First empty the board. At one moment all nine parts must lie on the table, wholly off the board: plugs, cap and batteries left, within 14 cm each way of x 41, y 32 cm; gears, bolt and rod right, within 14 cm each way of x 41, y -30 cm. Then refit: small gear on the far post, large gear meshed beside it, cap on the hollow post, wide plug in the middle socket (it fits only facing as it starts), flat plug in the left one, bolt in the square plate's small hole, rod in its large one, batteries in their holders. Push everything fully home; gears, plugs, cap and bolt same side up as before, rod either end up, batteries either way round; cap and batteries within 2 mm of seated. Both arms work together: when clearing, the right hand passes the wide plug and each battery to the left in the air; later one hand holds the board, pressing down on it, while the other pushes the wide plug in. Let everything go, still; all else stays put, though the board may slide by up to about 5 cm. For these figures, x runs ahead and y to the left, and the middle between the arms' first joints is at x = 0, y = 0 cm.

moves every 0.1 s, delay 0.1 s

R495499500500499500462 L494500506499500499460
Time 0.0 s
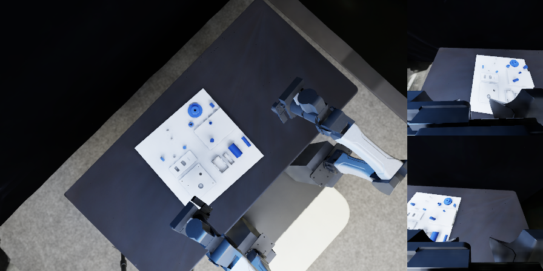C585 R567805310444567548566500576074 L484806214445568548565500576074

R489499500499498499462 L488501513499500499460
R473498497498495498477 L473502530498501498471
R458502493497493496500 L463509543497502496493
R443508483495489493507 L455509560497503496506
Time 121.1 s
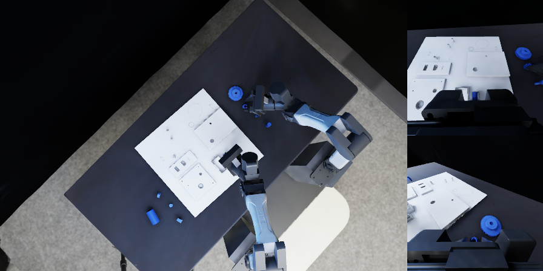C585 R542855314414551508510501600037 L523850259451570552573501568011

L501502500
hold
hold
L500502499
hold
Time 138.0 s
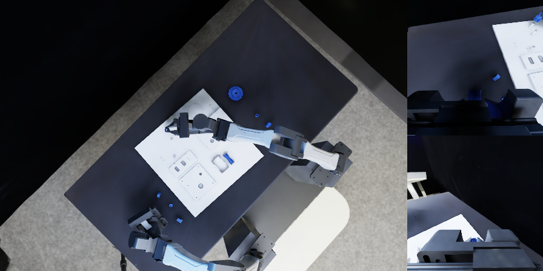C585 R461846288403525496496499600012 L447857200469579553585498553052

hold
hold
hold
hold
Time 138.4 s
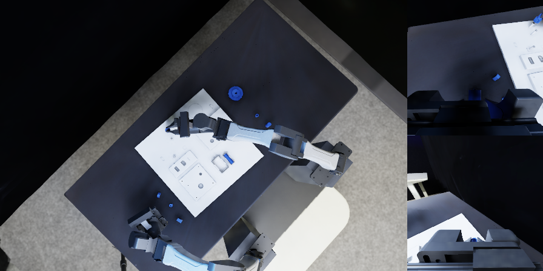C585 R462846288403525495495501600012 L447857200469579553585498553052

hold
R500501500
R500503500
R500504500
R500506500
R500508500
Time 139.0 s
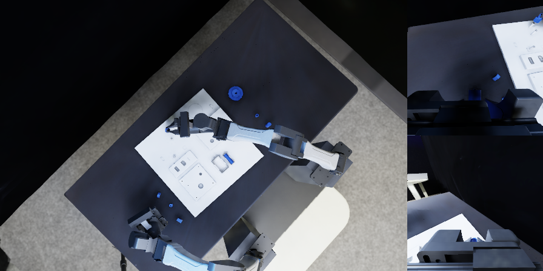C585 R461846288403524495495501600012 L447857200469579553585498553052

R500509500
R500511499
R500512499
R501514500
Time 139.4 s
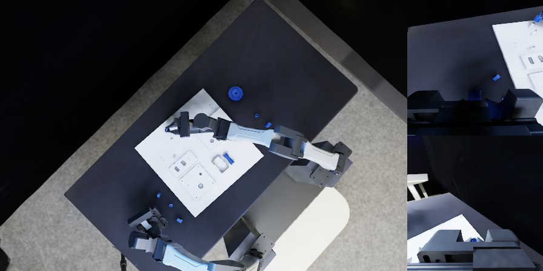C585 R461845288403523495495500600012 L447857200469579553585498553052

R501516499
R501516499
R501516499
R501516499
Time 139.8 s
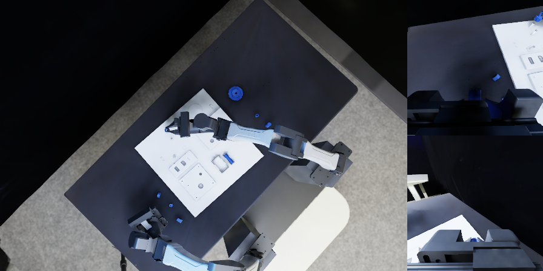C585 R461845288403523495495500600012 L447857200469579553585498553052

R501516499
R501516499
R501516499
R501516499
R501516499
R501515499
R501514500
R501510500
R500505500
hold
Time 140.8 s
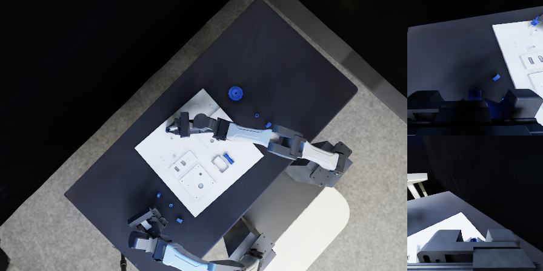C585 R461849288403524495495500600012 L447857200469579553585498553052

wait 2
R500503501
R499504501
R499505501
R499506501
R499506500
R499502500
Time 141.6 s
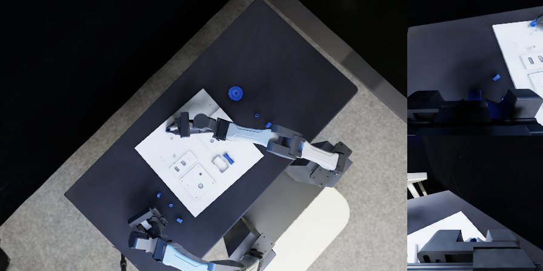C585 R461851288403525495495500600012 L447856200469579553585498553052

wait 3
R499498500
R499498500
R499498500
R499498500
R499498500
R499498500
R499498500
R499498500
R499497500
R499497500
R499497500
R500500500
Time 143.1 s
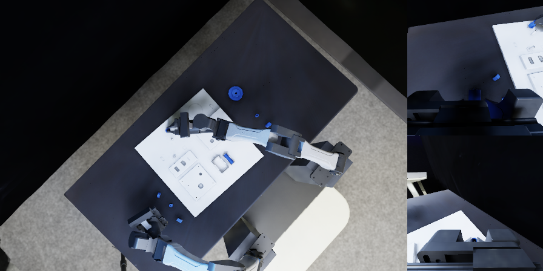C585 R461852288403525495495501600012 L447856200469579553585498553052

R500503500
R500507500
R500509500
R500507500
R500504500
R500504500
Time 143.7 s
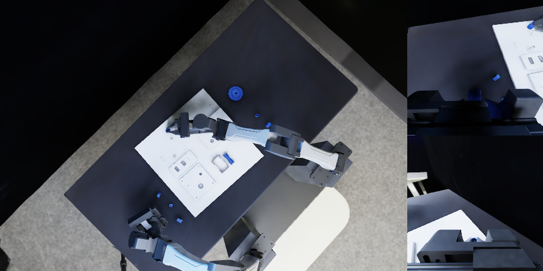C585 R461853288403524495495500600012 L447856200469579553585498553052

R501504500
R501504500
R501504500
R501504500
R501504500
R501504500
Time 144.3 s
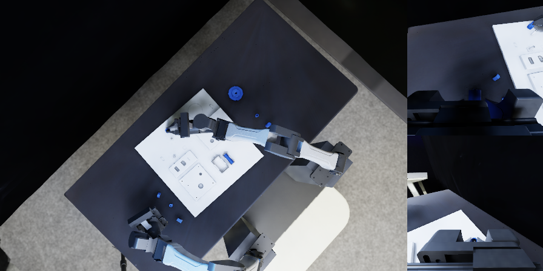C585 R461853288403524495495500600012 L447856200469579553585498553052

R501504501
R501504501
R501504501
R501504501
R501501500 L499500499500500500469
R500499500 L499500500500500500469
R500498500500500499514 L500500500500500500483
R500497501500500499512 L500500500500500499492
